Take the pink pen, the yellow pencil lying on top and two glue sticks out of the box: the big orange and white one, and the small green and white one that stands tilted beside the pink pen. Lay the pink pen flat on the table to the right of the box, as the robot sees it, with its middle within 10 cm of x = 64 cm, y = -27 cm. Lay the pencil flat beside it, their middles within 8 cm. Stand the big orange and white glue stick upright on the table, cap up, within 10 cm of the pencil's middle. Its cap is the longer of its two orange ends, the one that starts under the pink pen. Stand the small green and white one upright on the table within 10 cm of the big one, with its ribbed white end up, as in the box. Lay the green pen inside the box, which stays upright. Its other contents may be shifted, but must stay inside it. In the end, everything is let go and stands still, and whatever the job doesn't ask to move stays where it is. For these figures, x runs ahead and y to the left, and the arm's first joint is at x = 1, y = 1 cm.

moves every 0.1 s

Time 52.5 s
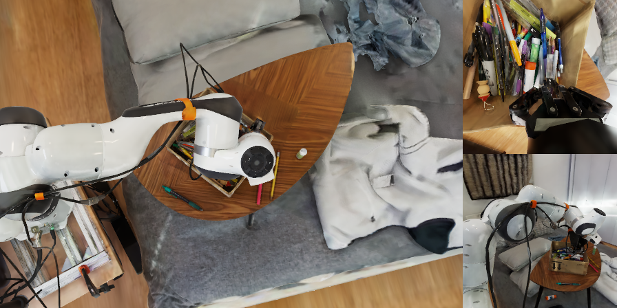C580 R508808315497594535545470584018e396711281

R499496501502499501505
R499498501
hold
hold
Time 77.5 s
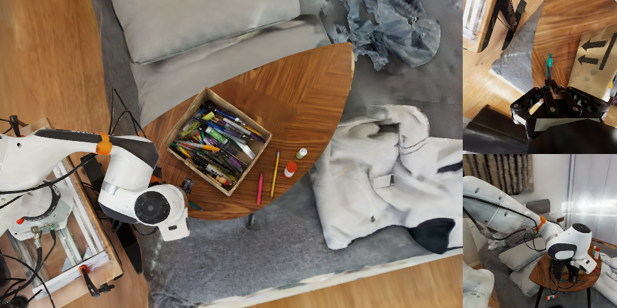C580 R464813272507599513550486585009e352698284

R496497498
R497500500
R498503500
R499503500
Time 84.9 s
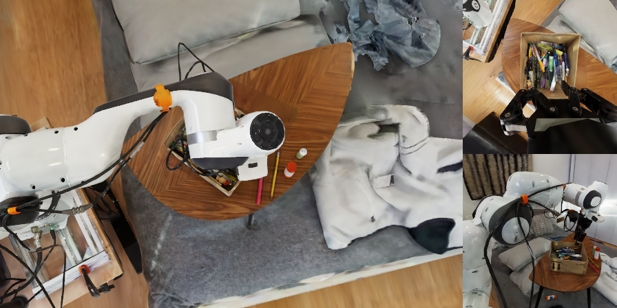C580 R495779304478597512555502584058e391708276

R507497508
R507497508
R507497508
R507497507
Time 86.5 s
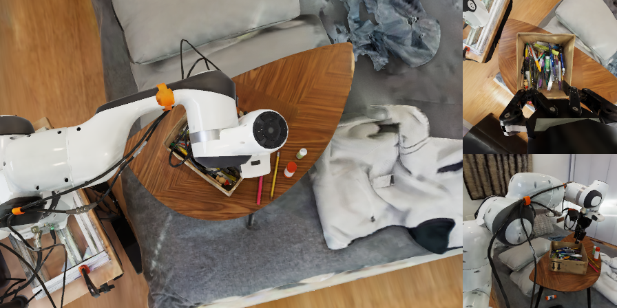C580 R497779306479597514555500583059e393709276

hold
hold
hold
hold
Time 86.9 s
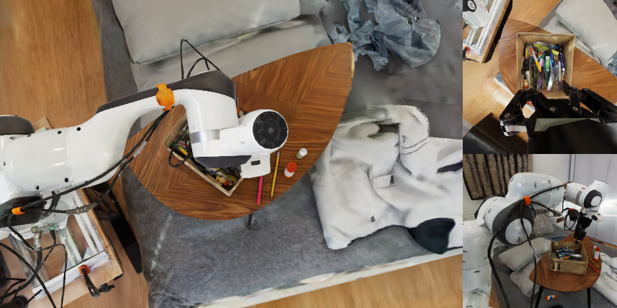C580 R497779306479597514555500583059e393709276

done
